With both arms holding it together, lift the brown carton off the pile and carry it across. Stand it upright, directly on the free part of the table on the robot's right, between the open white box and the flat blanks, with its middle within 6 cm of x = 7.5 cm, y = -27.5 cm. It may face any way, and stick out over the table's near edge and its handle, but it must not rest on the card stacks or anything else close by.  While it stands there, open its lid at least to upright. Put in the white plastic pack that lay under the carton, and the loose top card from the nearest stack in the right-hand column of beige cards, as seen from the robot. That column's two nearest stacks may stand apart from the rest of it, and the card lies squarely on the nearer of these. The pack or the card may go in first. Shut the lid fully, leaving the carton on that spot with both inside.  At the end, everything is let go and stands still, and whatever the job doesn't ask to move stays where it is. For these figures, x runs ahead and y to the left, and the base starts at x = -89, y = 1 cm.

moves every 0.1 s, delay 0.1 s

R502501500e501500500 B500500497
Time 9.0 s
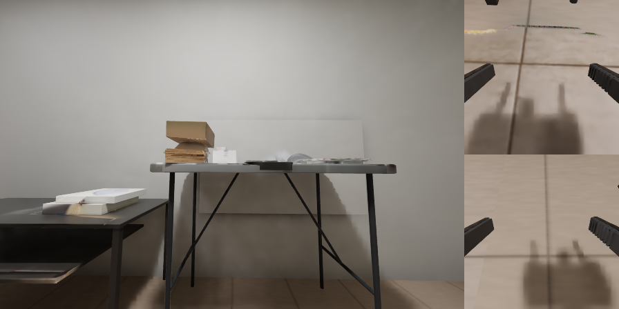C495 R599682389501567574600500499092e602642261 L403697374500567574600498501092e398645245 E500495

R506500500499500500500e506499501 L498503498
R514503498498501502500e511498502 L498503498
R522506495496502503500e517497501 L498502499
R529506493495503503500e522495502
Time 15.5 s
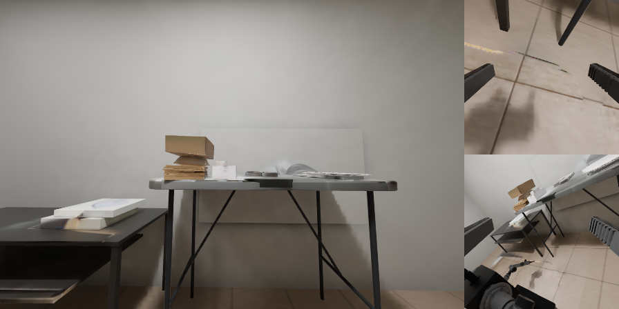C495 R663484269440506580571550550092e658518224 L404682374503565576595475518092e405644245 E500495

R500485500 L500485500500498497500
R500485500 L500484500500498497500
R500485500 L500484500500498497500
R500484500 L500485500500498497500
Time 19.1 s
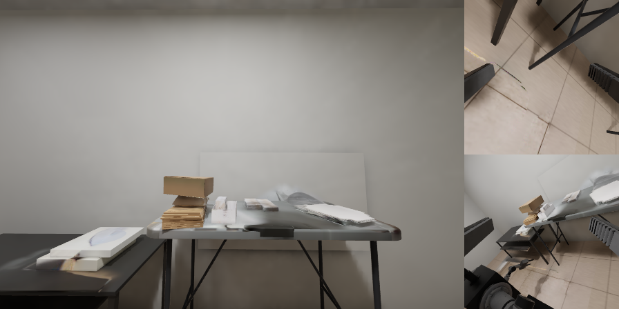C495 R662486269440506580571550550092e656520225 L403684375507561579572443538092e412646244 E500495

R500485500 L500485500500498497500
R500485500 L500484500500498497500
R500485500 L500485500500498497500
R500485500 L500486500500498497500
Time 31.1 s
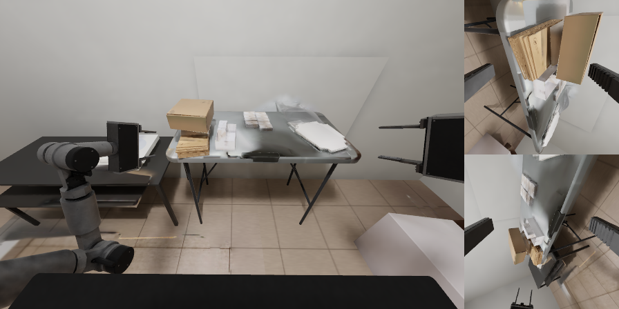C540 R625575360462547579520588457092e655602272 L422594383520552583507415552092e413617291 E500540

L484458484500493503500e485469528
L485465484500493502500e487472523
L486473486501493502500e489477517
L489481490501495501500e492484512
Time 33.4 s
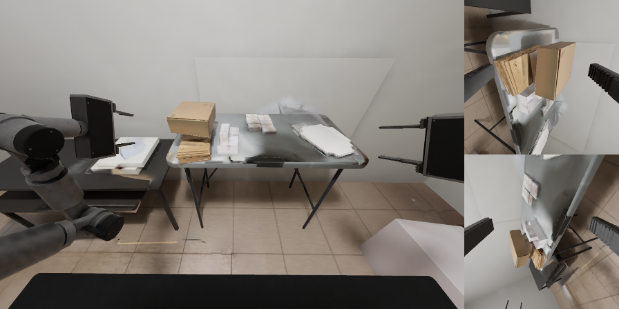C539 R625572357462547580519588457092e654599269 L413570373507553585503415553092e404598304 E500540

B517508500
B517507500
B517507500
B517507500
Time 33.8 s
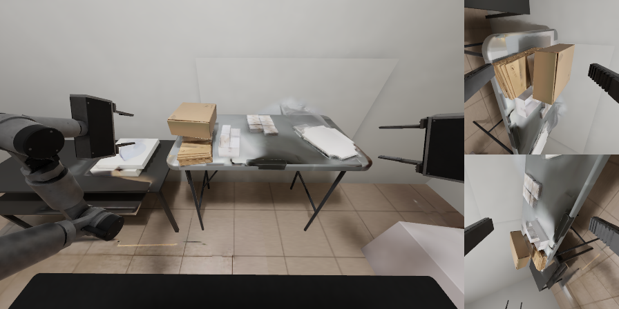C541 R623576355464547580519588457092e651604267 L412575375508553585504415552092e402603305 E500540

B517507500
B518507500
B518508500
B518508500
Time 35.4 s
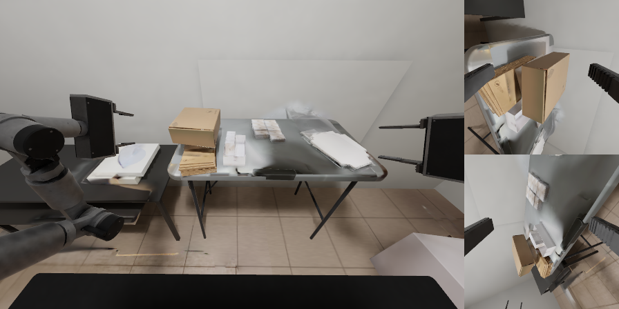C540 R621577354463547580519588457092e649604266 L410576372507553585504415552092e400603303 E500540

B517507500
B517507500
B517508500
B517508500
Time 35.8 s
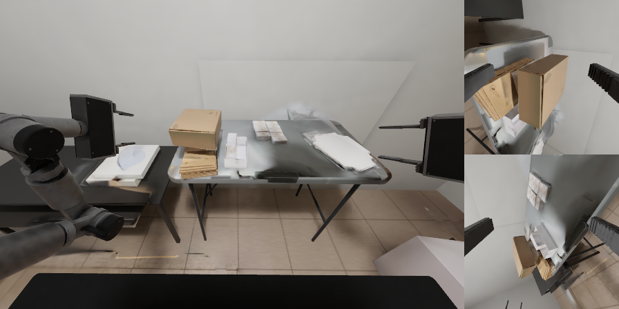C540 R625573357463547580519588457092e654601269 L414572374507553585504415552092e405600305 E500540

B518508500
B518507500
B518507500
B517507500
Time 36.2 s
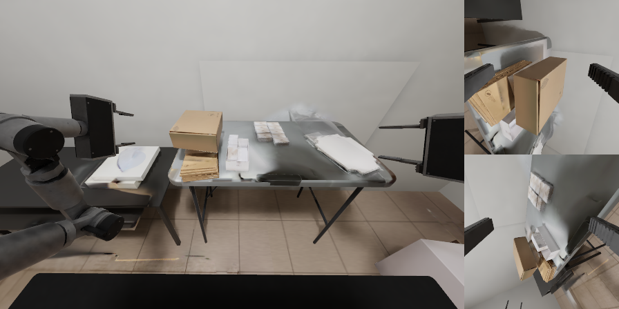C541 R623576354462547579520588457092e653603266 L412575368506553585503415553092e403602298 E500540

B517507500
B517508500
B517508500
B517508500
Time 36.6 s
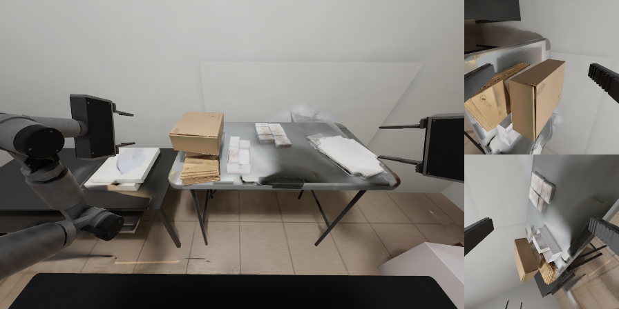C540 R626576357463547580519588457092e654604269 L414575375507553585504415552092e405603306 E500540

B517507500
B518507500
B518507500
B518507500
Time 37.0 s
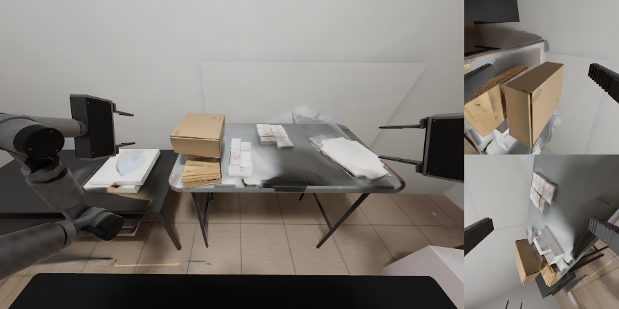C540 R622577360463547580519588457092e651605272 L411576377507553585504415552092e401604308 E500540

B517508500
B517507500
B517507500
B517507500
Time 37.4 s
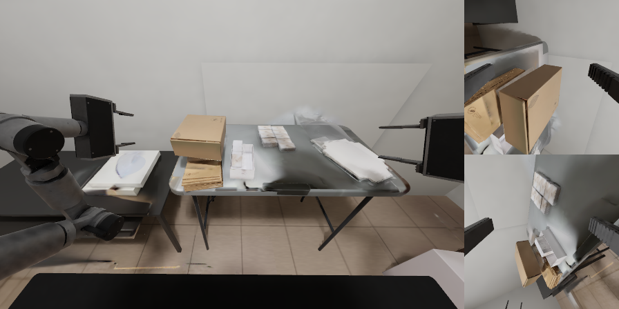C540 R621576359463547580519588457092e650603270 L410574377507553585504415552092e401602307 E500540

B518507500
B518508500
B518508500
B517508500
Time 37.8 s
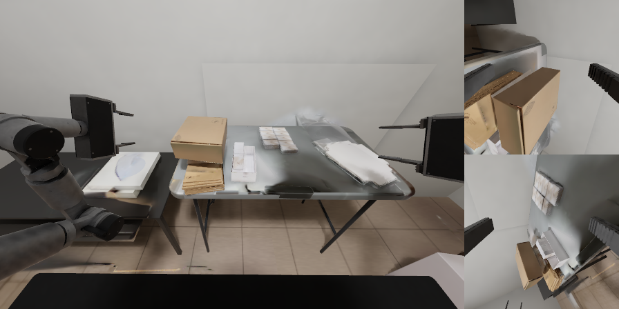C540 R617576357463547580519588457092e646603268 L406574374507553585504415552092e397602304 E500540

B517507500
B517507500
B517507500
B518507500
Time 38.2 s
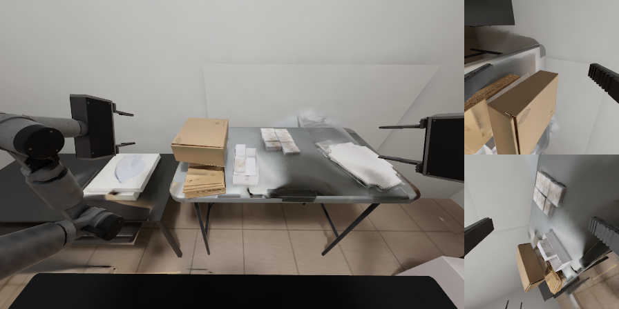C540 R619575357463547580519588457092e647602269 L408573375507553585504415552092e398601306 E500540

B518508500
B518508500
B517508500
B517507500
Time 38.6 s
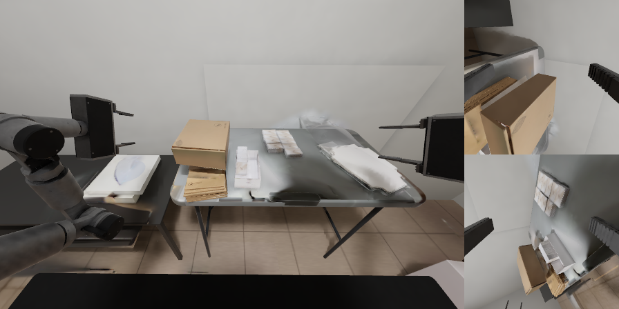C539 R623578358463547580519588457092e652605270 L412577374507553585503415553092e403604305 E500540

B517507500
B517507500
B517507500
B517507500
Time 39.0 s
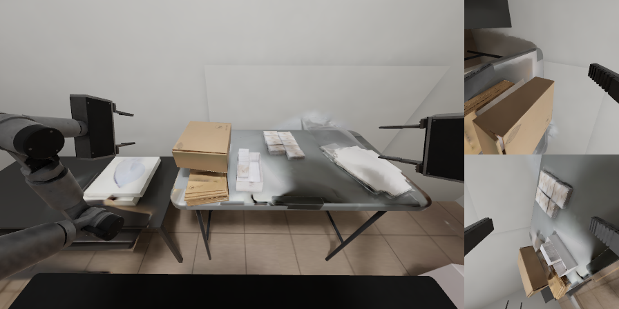C540 R622576358463547580519588457092e651603270 L411575375507553585504415552092e401602306 E500540

B518507500
B518508500
B518508499
B518508500
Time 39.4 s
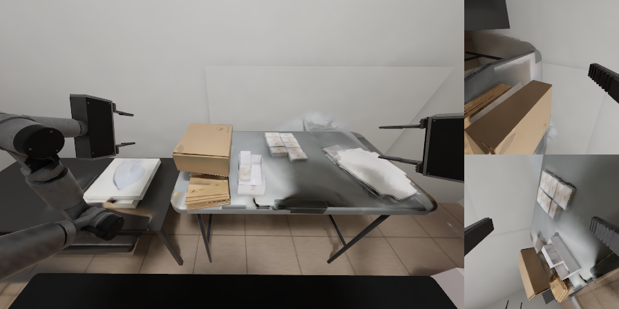C541 R618573354464547580518588456092e645600266 L407572375509553585504415552092e396600306 E500540

B517507500
B517507500
B517507500
B517507500
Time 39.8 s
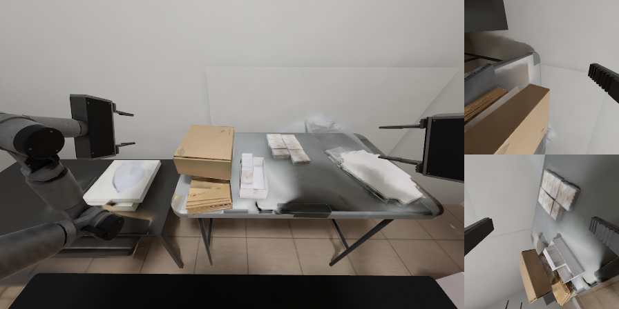C540 R621574356464547580519588457092e649602268 L410573376508553585504415552092e400601306 E500540

B517508500
B517508500
B513506500
B508504500
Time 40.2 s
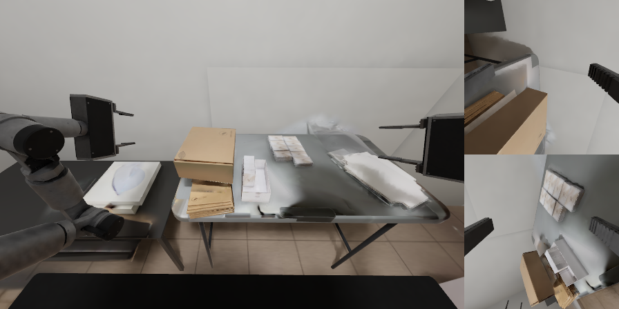C540 R623575358463547580519588457092e652602270 L412574375507553585504415552092e403602305 E500540

hold
hold
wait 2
R495504504499501501500e497503503
R481513515497501506500e487508511
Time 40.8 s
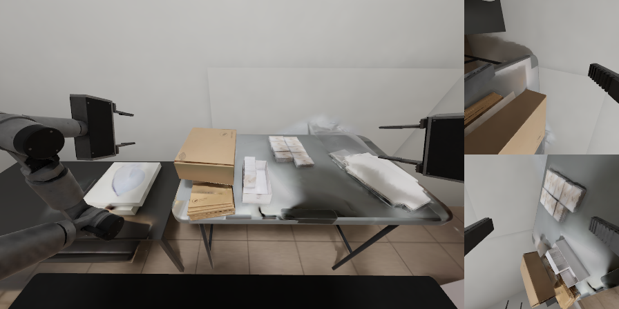C540 R619574354463548580518588456092e646602267 L408572370507553585503415553092e399600300 E500540

R461523529493500511500e473514522
R438532539490500514500e460517531
R416536543488499515500e448518536
R396537540487498514500e438515537
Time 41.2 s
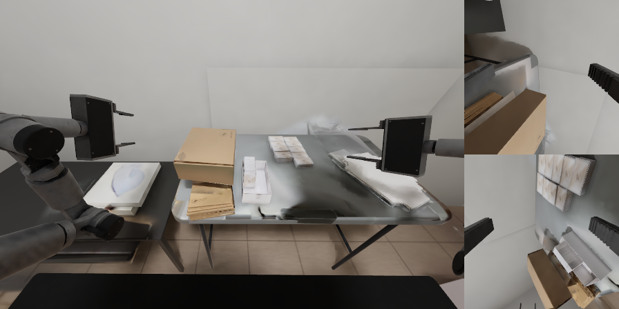C540 R597588371456550575503584446092e631610279 L406575376508553585504415552092e396603307 E500540

R381532532488497511500e431511535
R372526521490496508500e428505530
R372518509492496505500e429500524
R381510498495496502500e434496518
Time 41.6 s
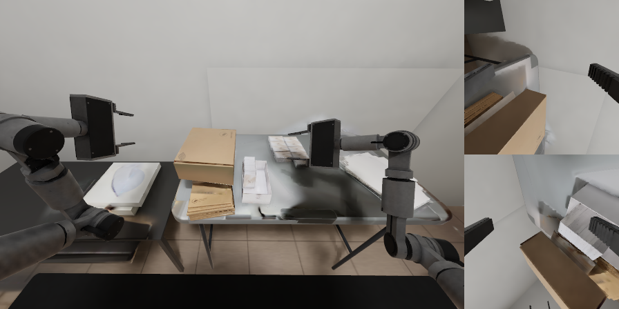C540 R550598379445555563494573432092e607610288 L408572370507553585503415553092e399600300 E500540

R398503491497496501500e444494512
R423500488499497501500e458494506
R455499491e475497502
R483499497e490498501
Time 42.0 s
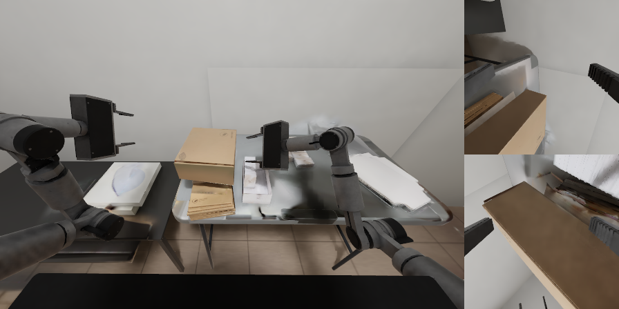C540 R509600375441556558496570429092e586609293 L408572369507553585503415553092e399600300 E500540

R497500500
hold
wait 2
L507505504498502500500e500501500
L525519513494507498500e500504498
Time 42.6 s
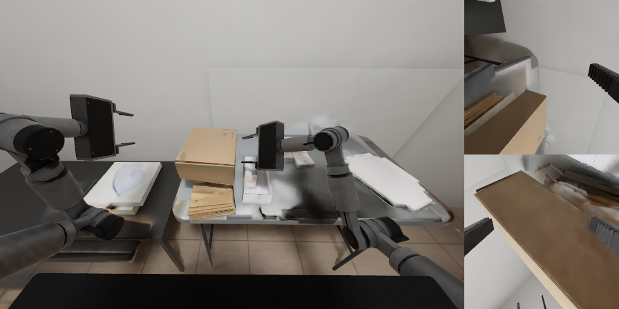C540 R509600375441556558496570429092e584608293 L409573370507553584504415553092e399600300 E500540

L546536520489512494500e500508495
L560549520485515490500e500510494
L563553514484515487500e500510493
L554546507485511486500e500509494
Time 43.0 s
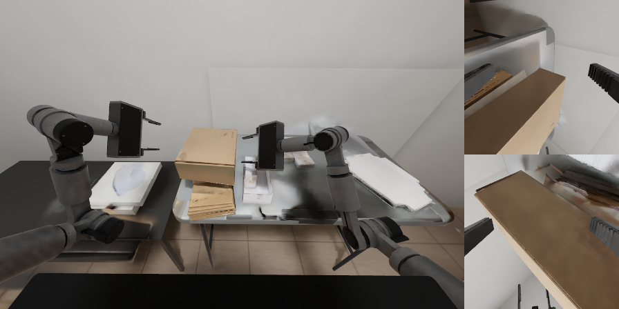C540 R509600375441556558496570429092e584608293 L429588377528564571506425566092e399602299 E500540

L534530502490506490500e500506496
L513512500496503496500e500503498
L503503500
hold
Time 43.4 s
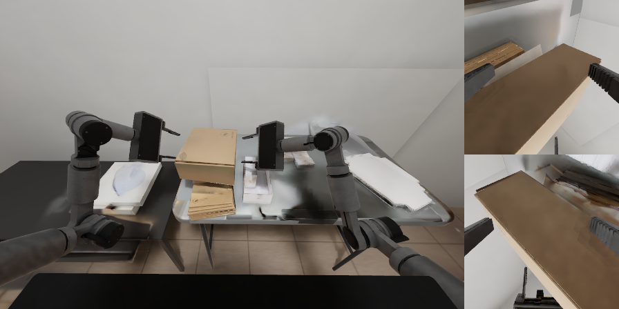C540 R509600375441556558496570429092e584608293 L441598378541569560503433574092e399604297 E500540

hold
hold
R497503500500499500470 L503503500500500500469
R495505501500499500470 L506505500500500501469
R495506501500500500480 L507506501500500500479
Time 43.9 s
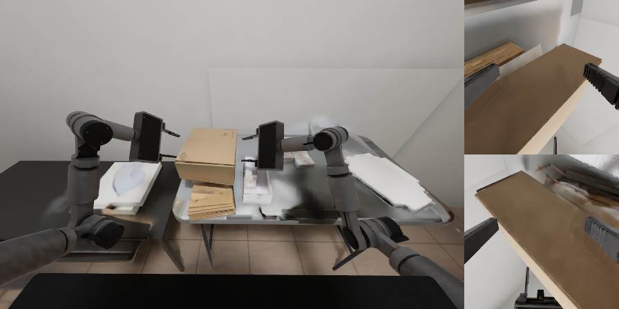C540 R509600375441556558496570429077e584608293 L441599379541569560504433574076e399604297 E500540

R495505501500500500492 L507506501500500500492
R495505501e490503496 L506506500
R496505500e489504495 L505505500
R496504500 L504504501
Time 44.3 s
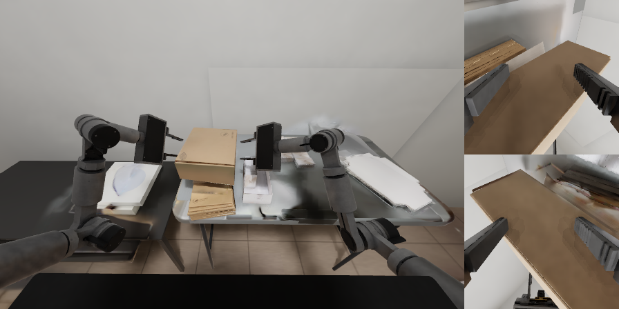C540 R507602376441556559496571429064e582609292 L444601379540569560504433574064e401606296 E500540

R496504501 L504503501
R497503500 L504503500
R497503500 L504503500
R497503500 L504503500
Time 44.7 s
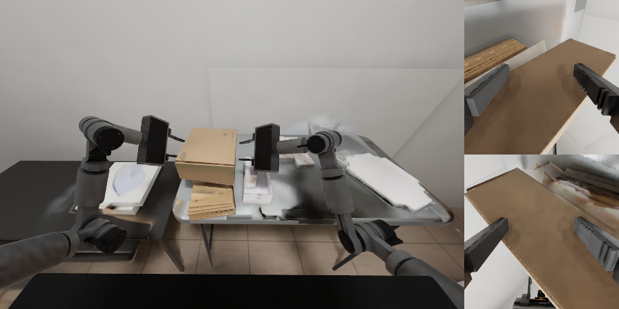C540 R506603377441555559496570429063e581610291 L445602379540569560504433574063e402606295 E500540

R498503501 L503503500
R498503501e491502497 L503503500
R498502500e491502496 L502502500
R497501499 L502501500
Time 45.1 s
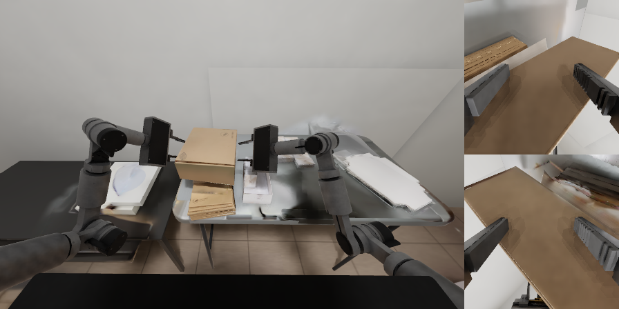C540 R505604377441555559496571429063e579610290 L447603379540569560504433574063e402607295 E500540

R497501500 L504501500
R496501500 L504501500
R497500500 L503500500
R497500500 L503500500
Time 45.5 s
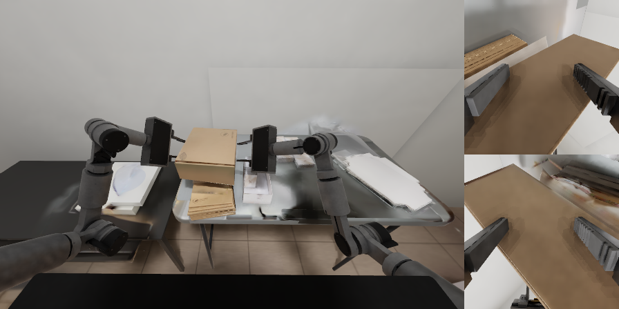C540 R504604377441556559496570429063e577610290 L448603379540569560504433574063e403607295 E500540

R497501500 L503500500
R496501500e491500498 L503501500
R497500500e491500497 L503501500
R498500499 L503500500
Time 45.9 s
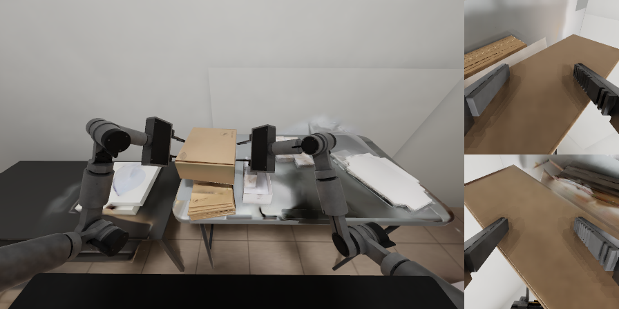C540 R503604378442556559496571429063e576610290 L448603380539569561504433574063e403607295 E500540

R498500499 L503500499
R498499499 L502500499
R498499499 L502500500
L503500499
L503500499
L502500500
L502500499
L503500499
L502500500
L502500500
L503500499
L502500499
R499496499 L502496499
R499492499 L503492499
R498488499 L502489500
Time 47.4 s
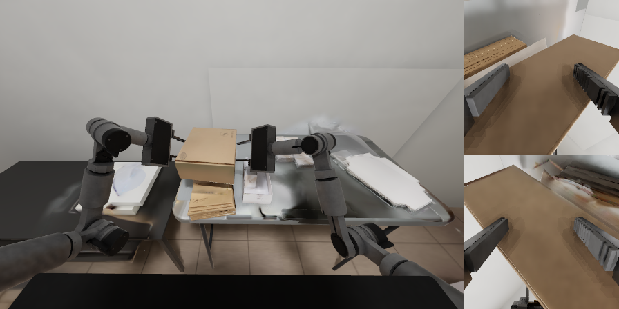C540 R503604377442557559496570429063e575610290 L448603379539570560504434575063e404606296 E500540

R498486499 L502486500
R498485499 L502485500
R498486499e490492504 L503485500
R498486499e489492503 L502485500
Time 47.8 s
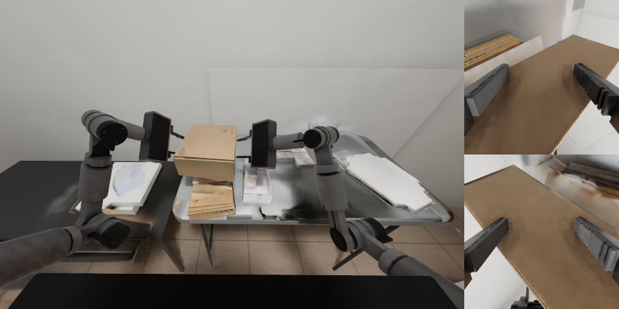C540 R503599377442557559496570429063e574607292 L448598379539570560504434575063e404603298 E500540

R498485499 L502485500
R498490499 L502490500
R498496499 L503495500
R498499499 L503499499
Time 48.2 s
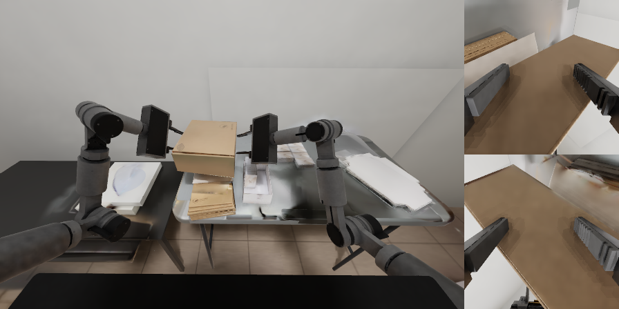C540 R503594377442556559496570429063e572605294 L448594379539570560504433575063e405600301 E500540

L502499499
R498500499 L502500500
R499499499 L503500500
R499499498 L503499499
R498500499 L502499499
R498500499 L502500500
R498500499 L502500500
R498500499 L503500500
R498499499 L503499500
R498499499 L502499500
R498500499 L502500499
R498500499 L502500499 B500495500
R499500499 L502500500 B499491500
R499499499 L503499500 B498486500
R498499499 L503499500 B497483500
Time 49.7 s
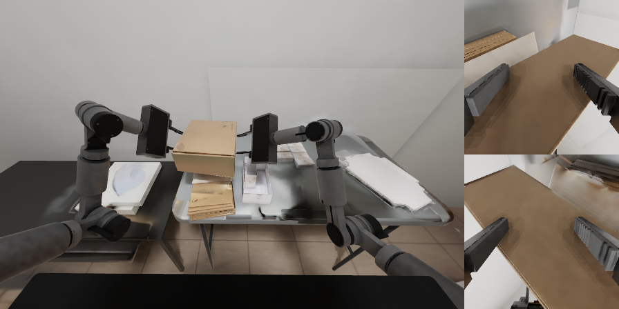C540 R502598383443556559495570429063e569608298 L446597385540570560505433575063e402603307 E500540

R498500499 L502500500 B495482500
R498500498 L502500499 B495482500
R498499498 L503499499 B494482500
L503499500 B495482500
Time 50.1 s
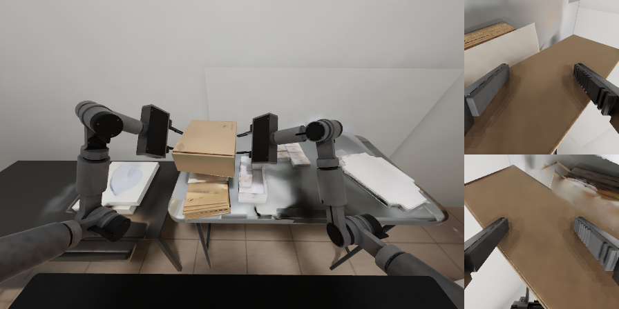C540 R505595382442556559496570429063e573605298 L449594384539570560504433575063e406600306 E500540

L502500500 B495482500
L502500500 B495483500
L502500500 B495483500
L502500500 B494483500
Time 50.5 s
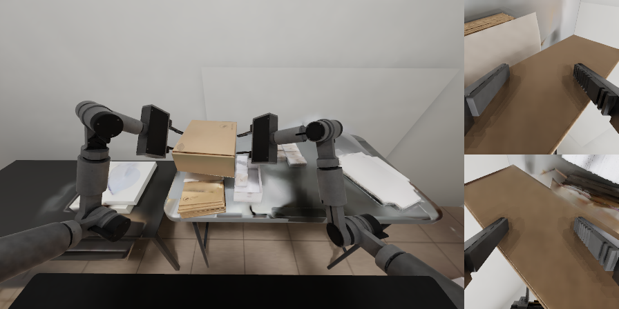C540 R505593380442557559495570429063e573603296 L449592383539570560504434575063e406598304 E500540

L503499499 B494482500
L503499499 B494482500
B495482500
R498500499 L502500500 B495482500
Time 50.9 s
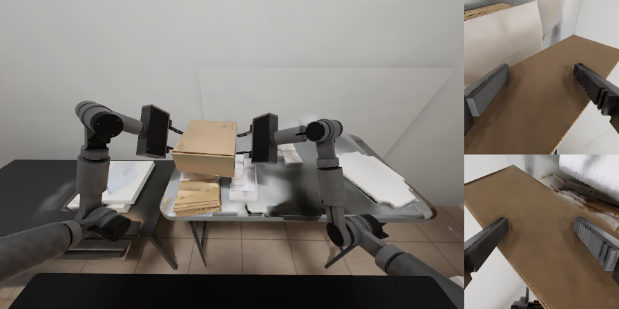C540 R510596377442557558496570429063e578606294 L454595379539570560503434575063e411601300 E500540

R498500499 L502500500 B495483500
L502499500 B495483500
R498500499 L502499500 B495483500
L503500500 B495482500
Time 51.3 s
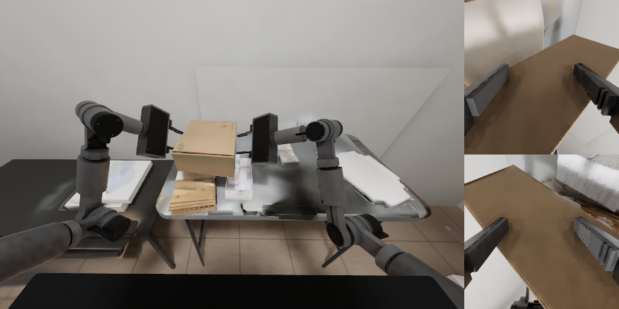C539 R506595381443557559495570429063e573605297 L450594384540570560505434575063e406600306 E500540

L503500500 B494482500
R498499499 L502499500 B494482500
R498499499 L502499499 B494482500
L503500499 B495482500
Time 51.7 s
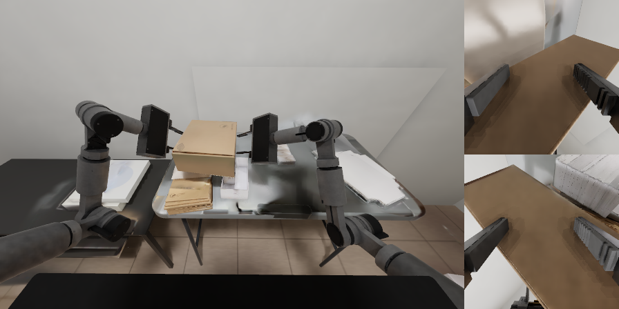C541 R508597379442556559496570429063e576607296 L452596382539570560504434575063e409602303 E500540

L502500500 B495482500
L502500500 B495483500
L503499500 B495483500
L502499500 B495483500
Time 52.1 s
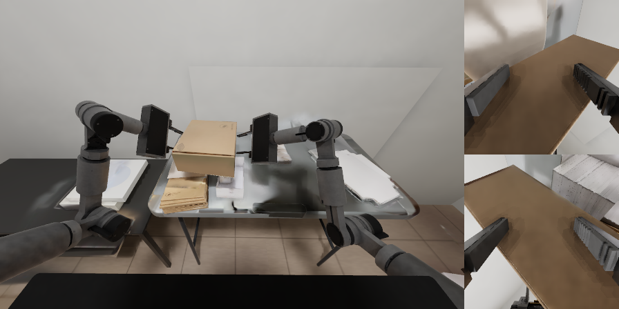C540 R506595380443556559495570429063e574605296 L451594383539570560504434575063e407600305 E500540

L502500500 B495483500
L503500499 B495482500
L503499499 B494482500
L502499500 B494482500
